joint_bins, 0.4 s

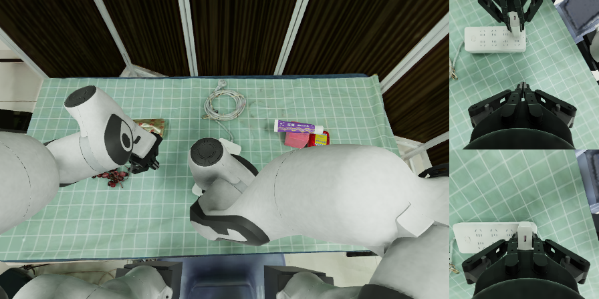R joints 20 10 23 -149 -11 157 121, 310 55 62, 0 -1 -100, -92 40 0, 27. L joints -14 -8 18 -156 -16 140 87, 367 240 120, -11 -23 -97, -91 41 0, 1. Camera 124 24 852, 38 -1 -92, 4 -100 2

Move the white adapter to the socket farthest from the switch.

128 127 129 128 129 128 127 164 128 128 128 128 128 128 128 0
